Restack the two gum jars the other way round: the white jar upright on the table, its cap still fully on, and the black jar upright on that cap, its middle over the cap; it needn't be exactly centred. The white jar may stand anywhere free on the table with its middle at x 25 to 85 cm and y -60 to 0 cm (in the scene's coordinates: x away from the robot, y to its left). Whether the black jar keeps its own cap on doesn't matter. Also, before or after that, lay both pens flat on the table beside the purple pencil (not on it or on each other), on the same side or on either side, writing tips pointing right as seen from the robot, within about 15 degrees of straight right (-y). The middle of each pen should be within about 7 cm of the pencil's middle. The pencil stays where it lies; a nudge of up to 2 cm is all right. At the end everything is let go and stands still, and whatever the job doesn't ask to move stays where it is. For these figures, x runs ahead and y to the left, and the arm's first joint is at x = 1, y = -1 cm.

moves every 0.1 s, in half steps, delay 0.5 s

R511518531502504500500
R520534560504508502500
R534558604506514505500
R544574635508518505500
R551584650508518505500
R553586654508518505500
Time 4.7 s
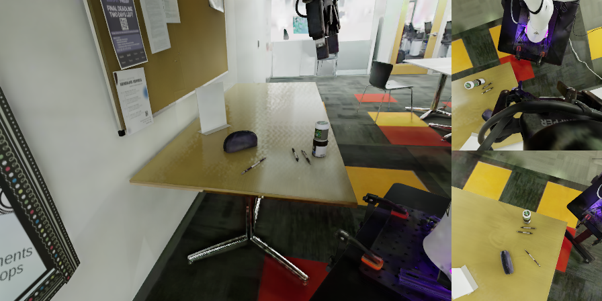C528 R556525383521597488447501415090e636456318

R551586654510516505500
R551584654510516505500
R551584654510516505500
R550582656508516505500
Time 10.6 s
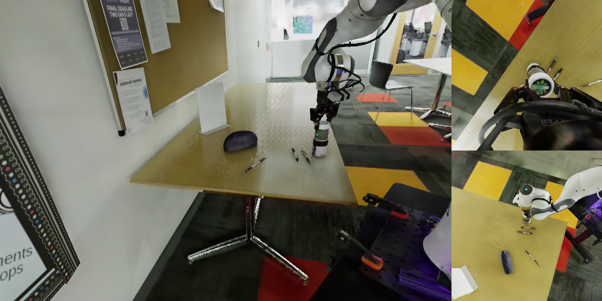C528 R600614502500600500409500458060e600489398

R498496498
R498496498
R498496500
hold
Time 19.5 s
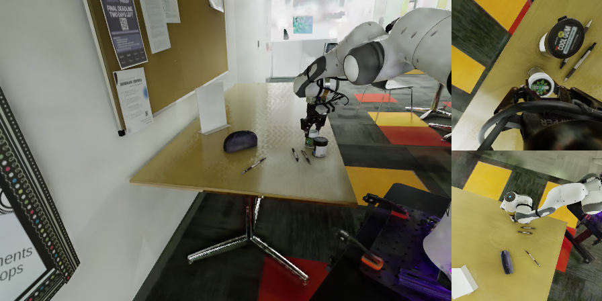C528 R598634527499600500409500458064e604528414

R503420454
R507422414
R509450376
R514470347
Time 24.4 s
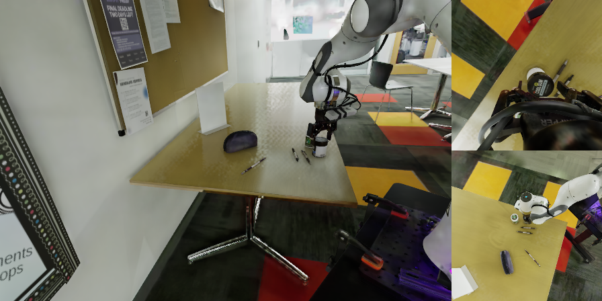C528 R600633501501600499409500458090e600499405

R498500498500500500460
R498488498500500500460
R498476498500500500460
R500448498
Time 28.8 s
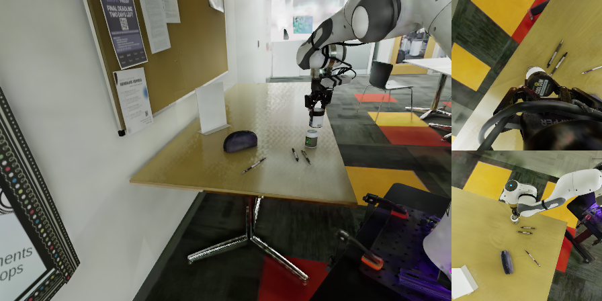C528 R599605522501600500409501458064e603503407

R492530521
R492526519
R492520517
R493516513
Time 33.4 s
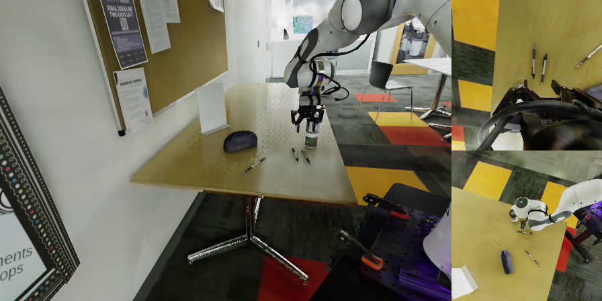C528 R581621504500600498400500501061e592497401

R491506531
R491506527
R493508525
R496510522
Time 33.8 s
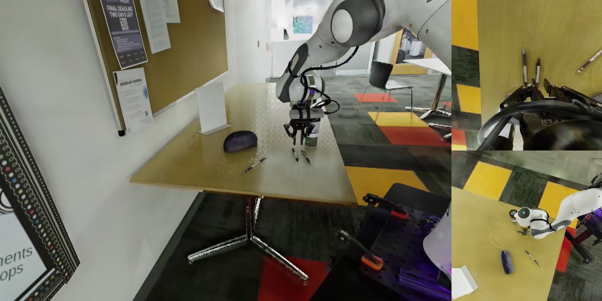C528 R574631501501600498400501504028e588503402

R496510516
R497508510
R497504506
hold
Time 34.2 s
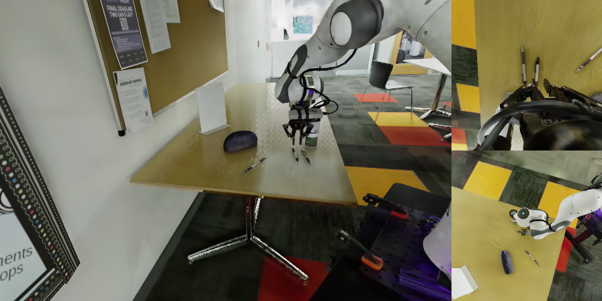C528 R573631503500600499400501504028e587504403

hold
R500496496
R502496496
R502496496
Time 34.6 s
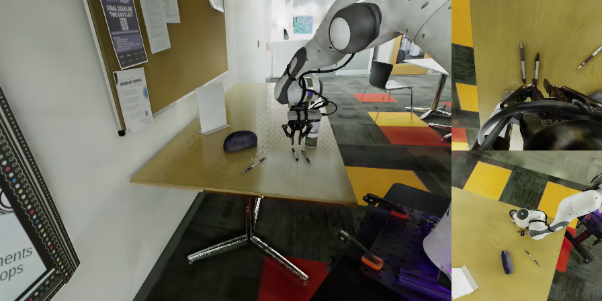C528 R573633505500600500400500505028e587506404

R502496496
R502496496
R502496496
R502496496
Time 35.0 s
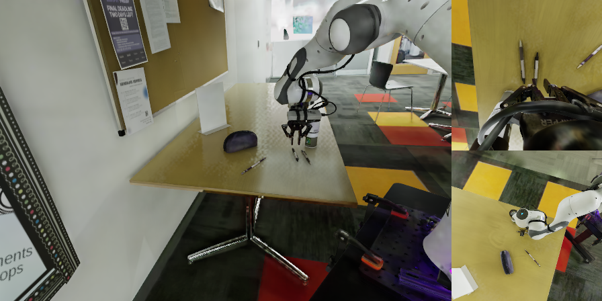C528 R572633505500600500400500505028e588507404

R502496496
R502496496
R502496496
R500496496
R500498496
R501498494
R501498494
R501500494
R500500496
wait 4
R500522502
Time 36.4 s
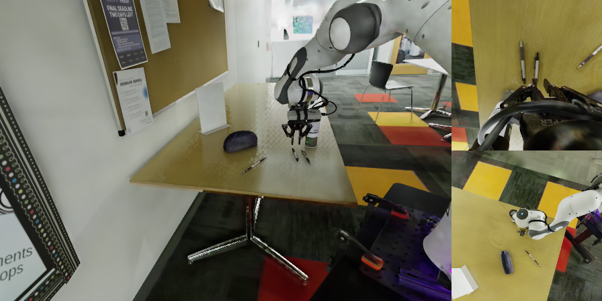C528 R573633505500600500400500505028e588506404

R498538504
R497550508
R499546512
R500548516
R500546520
R498544524
R497540526
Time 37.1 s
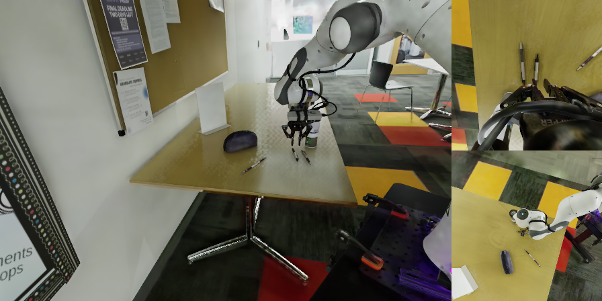C528 R572634504500600499400500505028e588506404

R495538526
R496536524
R496534524
R496532522
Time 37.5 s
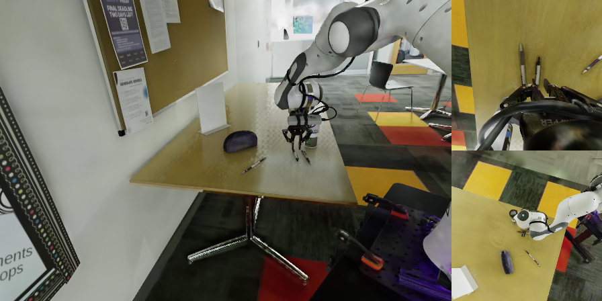C528 R573639503500600498400500505028e588509405

R498530518
R498526520
R498522520
R498520520
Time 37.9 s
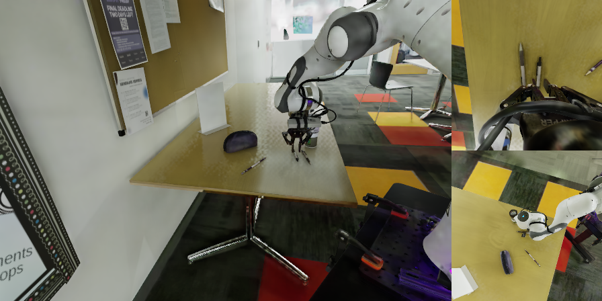C528 R573641503500600498400500505028e588511405

R496518520
R496518520
R496518520
R496518518
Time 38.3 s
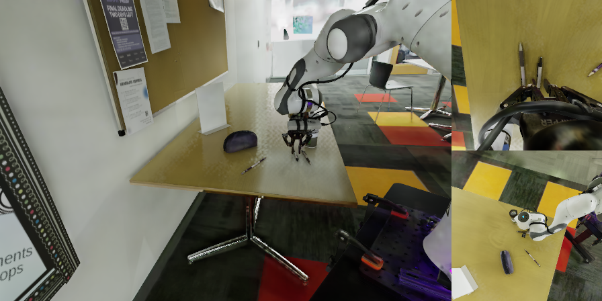C528 R573643502501600498400501505028e587512406

R497514514
R497508510
R497502506
R498498502
R498496498
R498498496
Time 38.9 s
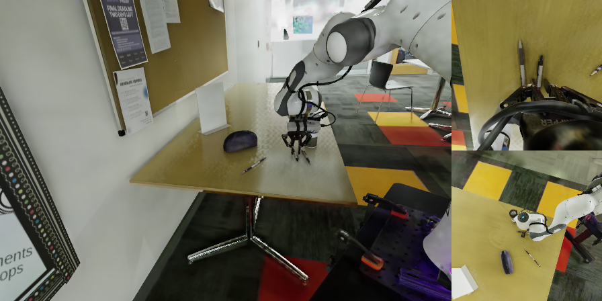C528 R573645504501600500400501504028e587514406

R500498496
R500498496
R500498496
R500498496
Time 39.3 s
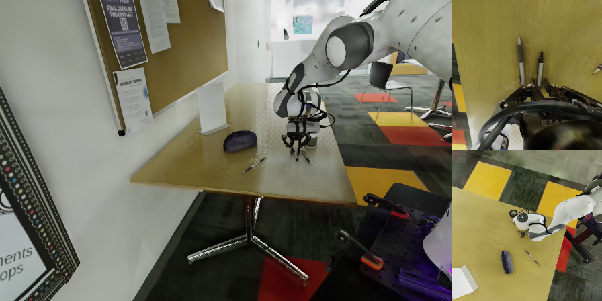C528 R573646505500600500400500505028e588516407

R500498496
R500498496
R500498496
R500498496
R500498496
R500498496
R500498496
R500498496
R500498496498500500472
R500498496498500500472
R500498496498500500475
R500498496500500500485
R500496498500500500491
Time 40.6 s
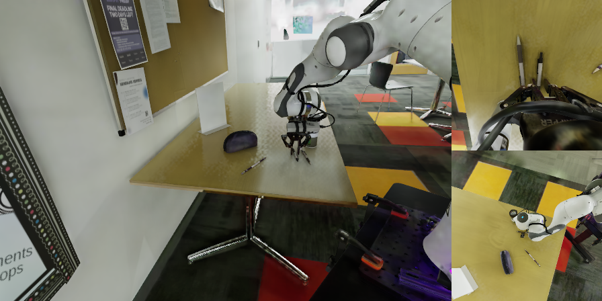C528 R572646506500600500400500505028e588516407

R500498498500500500491
R500480498500500500491
R500464498
R495434491
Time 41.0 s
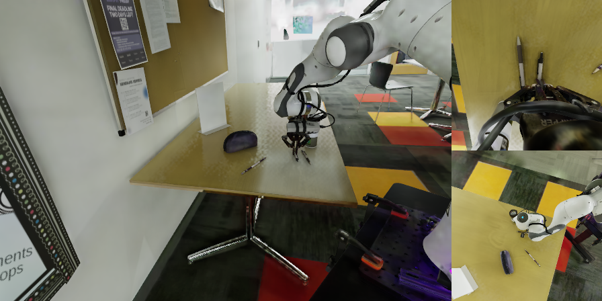C528 R572646505500600500400500505009e588516407

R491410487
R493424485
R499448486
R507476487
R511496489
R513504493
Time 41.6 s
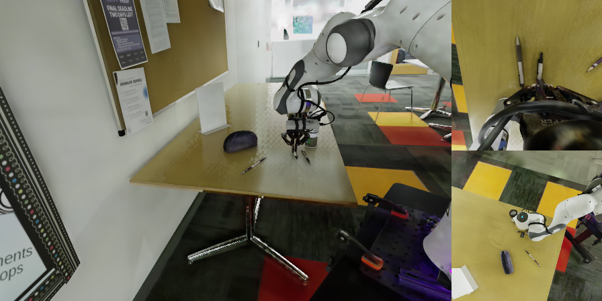C528 R572643506499600500400499505009e588514406

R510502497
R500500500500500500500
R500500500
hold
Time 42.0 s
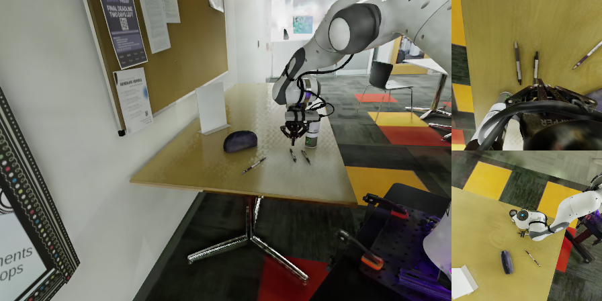C528 R569634504498600500400498505000e587507404

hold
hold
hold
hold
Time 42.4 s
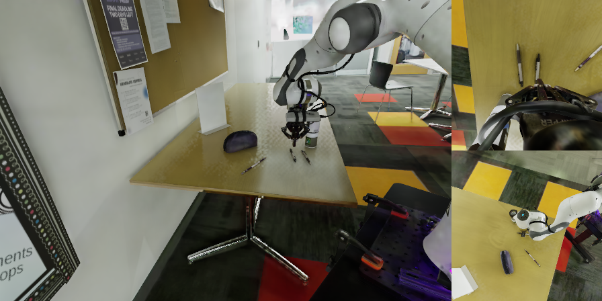C528 R570634503499600499400499505000e587507404

R494506503502498498540
R489514505502498498540
R491530505502498498540
R493544505502498498531
R497560508502498498522
R499570512504498498512
R498564516
R496554520
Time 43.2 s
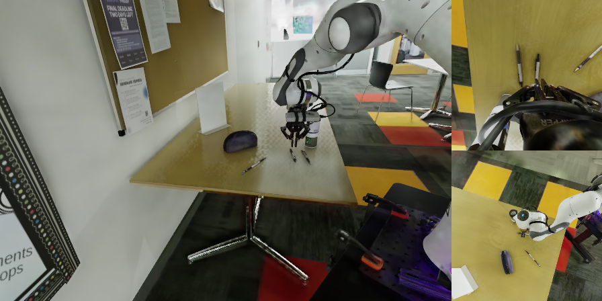C528 R570634503499600499400499505017e587507403

R496538524
R493526525
R493520525
R493518525
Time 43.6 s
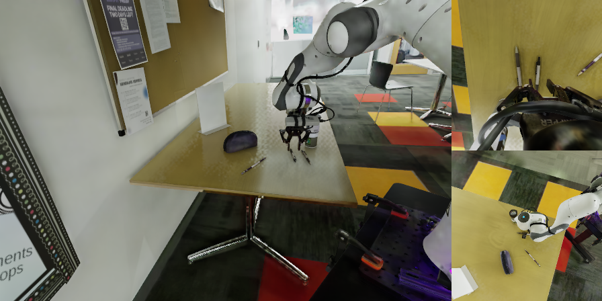C528 R570640501500600498400500504044e586509404

R496518524
R496518522
R498514516502500500460
R499508510500500500460
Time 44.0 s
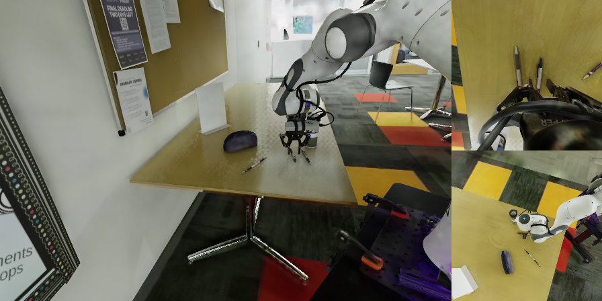C528 R570643501500600498400500504044e586511405

R499502506500500500460
R498498500500500500469
R498498496498500500480
R501498494498500498490
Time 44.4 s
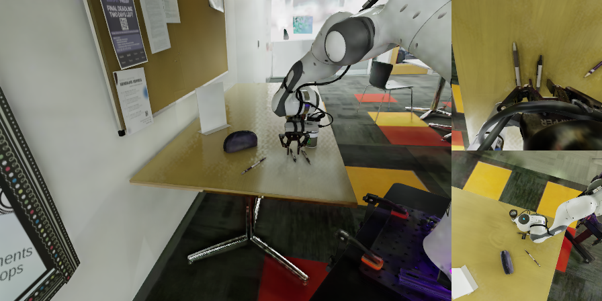C528 R569645503500600500400500504043e586513405

R501498494498500498491
R503498494498500498491
R501482494498502500491
R501466494
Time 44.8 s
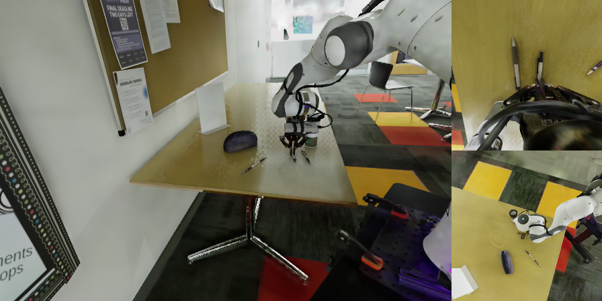C528 R569646505499600501400499504010e587515406

R495434489
R488404485
R490414479
R497436474
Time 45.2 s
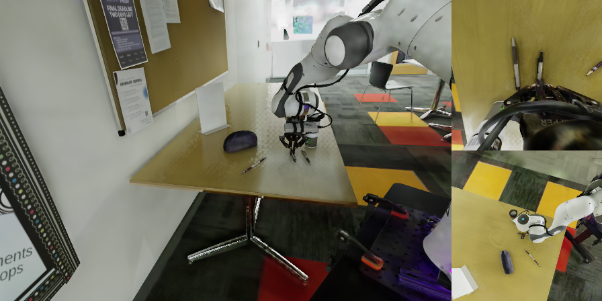C528 R569646505499600501400499503009e587515406

R505464470
R511484471496504496491
R513490473496504496491
R511488475496502496491
R508486481
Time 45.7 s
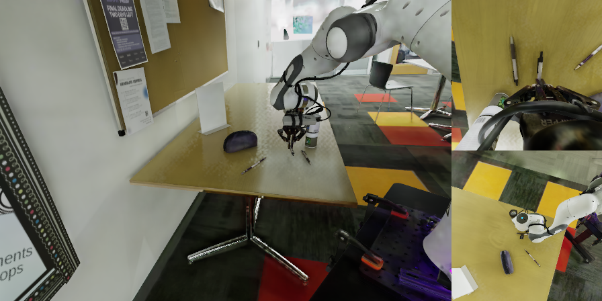C528 R567637506498600502400498503009e587511405

R505486486
R503490492
R502496496
hold
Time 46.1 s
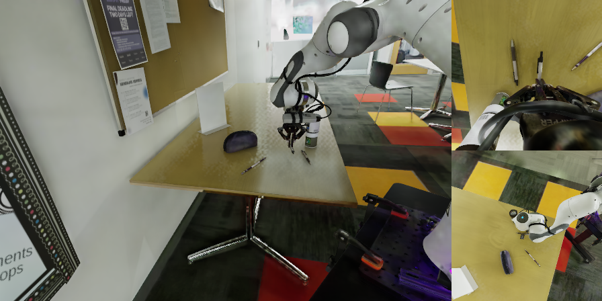C528 R567636505499600501400499503009e587509404

R500504502
R500504502
R498504504
R498504504
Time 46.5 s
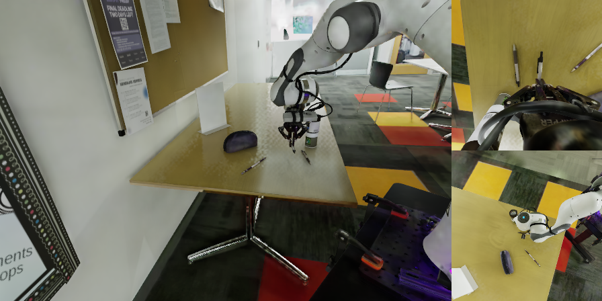C528 R568634503500600500400500504009e586506403

R498504504
R498504504
R498504504
R498504504
R498504504
R498504504
R498504504
R498504504
R498502504
R497502506
R497500506
R500500504
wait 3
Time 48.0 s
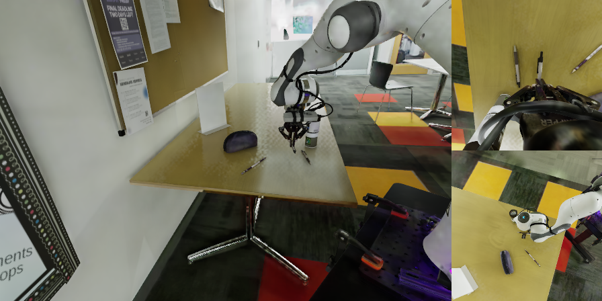C528 R568634502500600499400500504009e586506403

R466500476500520500491
R428500452500538500491
R387502424500558500491
R359502401500570500491
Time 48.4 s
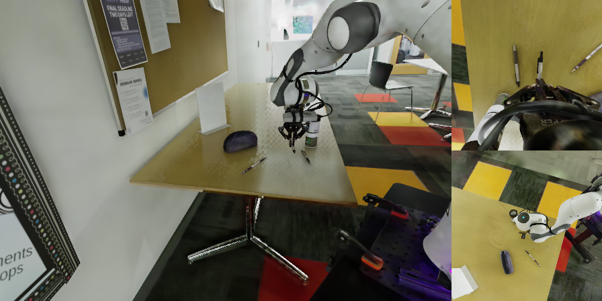C528 R567634503500600500400500504009e586506403

R354498391502578500491
R358492391504582500491
R389506408504572500491
R417524425504562500491
R462538456504542502491
